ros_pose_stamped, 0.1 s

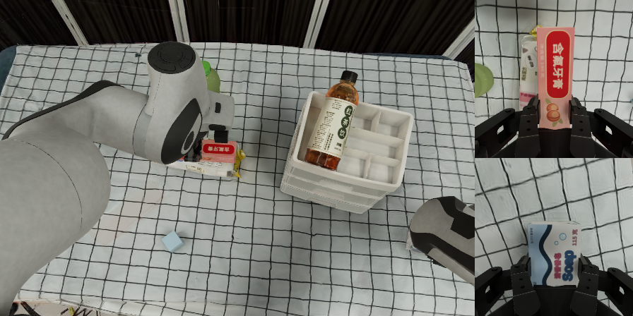R 426 -431 64, 0 0 -100, -97 26 1, 51. L 581 123 126, -1 -1 -100, -100 -3 1, 31. Camera 271 -2 871, 36 4 -93, 10 -100 0
right_pose: {position: {x: 0.4261, y: -0.4314, z: 0.0637}, orientation: {x: 0.610, y: -0.793, z: -0.003, w: 0.001}}
right_gripper: {position: 0.0509}
left_pose: {position: {x: 0.5806, y: 0.1232, z: 0.1261}, orientation: {x: 0.719, y: -0.695, z: -0.001, w: 0.004}}
left_gripper: {position: 0.0308}

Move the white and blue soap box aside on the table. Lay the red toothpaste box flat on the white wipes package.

right_pose: {position: {x: 0.4255, y: -0.4310, z: 0.0626}, orientation: {x: 0.604, y: -0.797, z: -0.001, w: -0.003}}
right_gripper: {position: 0.0109}
left_pose: {position: {x: 0.5851, y: 0.1216, z: 0.1253}, orientation: {x: 0.719, y: -0.695, z: -0.001, w: 0.003}}
left_gripper: {position: 0.0001}
